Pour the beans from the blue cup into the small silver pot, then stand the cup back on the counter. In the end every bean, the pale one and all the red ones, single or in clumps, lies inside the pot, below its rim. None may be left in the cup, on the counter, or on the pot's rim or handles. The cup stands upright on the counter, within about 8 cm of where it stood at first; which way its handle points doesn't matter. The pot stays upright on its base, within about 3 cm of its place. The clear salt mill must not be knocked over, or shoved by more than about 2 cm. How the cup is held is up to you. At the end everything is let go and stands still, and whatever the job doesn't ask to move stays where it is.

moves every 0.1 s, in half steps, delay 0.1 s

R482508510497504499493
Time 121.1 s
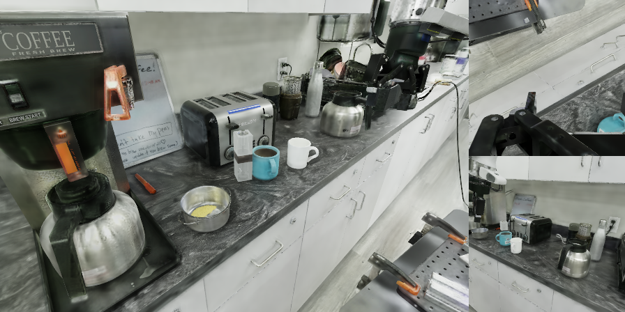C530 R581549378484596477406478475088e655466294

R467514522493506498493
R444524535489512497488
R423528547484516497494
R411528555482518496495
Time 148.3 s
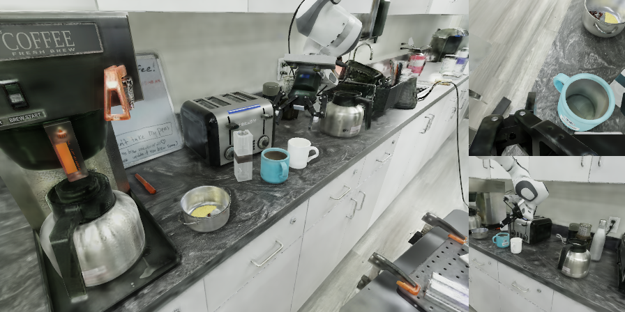C530 R536569405466570437412499547088e612471352

hold
hold
hold
hold
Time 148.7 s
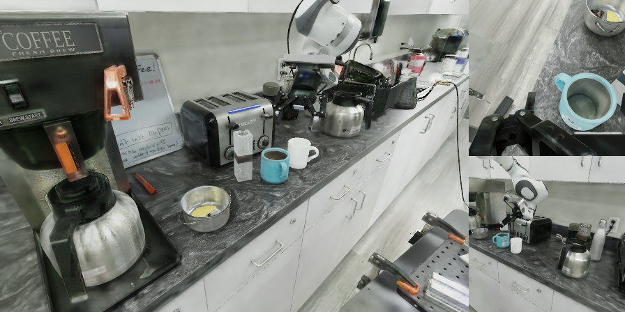C530 R536569405467570437411500546088e612471352

hold
hold
hold
hold
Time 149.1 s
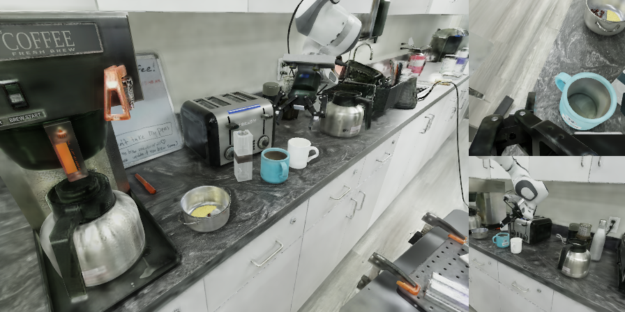C530 R537569405467570437412500547088e611471352

hold
hold
hold
hold
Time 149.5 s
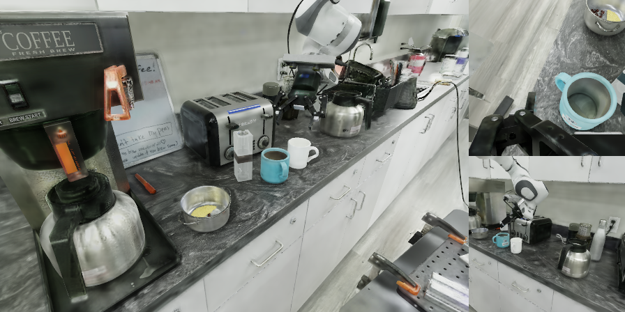C530 R537569405467570437412500547088e611471352

hold
hold
hold
hold
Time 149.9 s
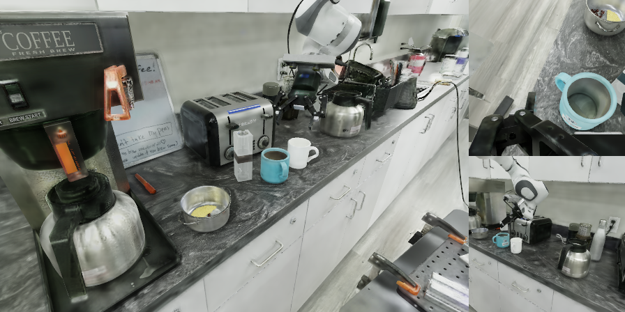C530 R537569405467570437412500547088e611471352

hold
hold
hold
hold
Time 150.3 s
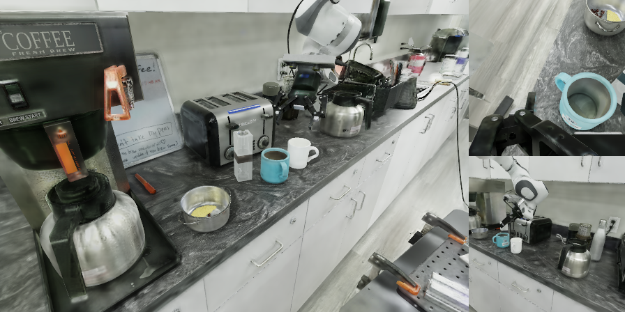C530 R537569405467570437412500547088e611471352

done
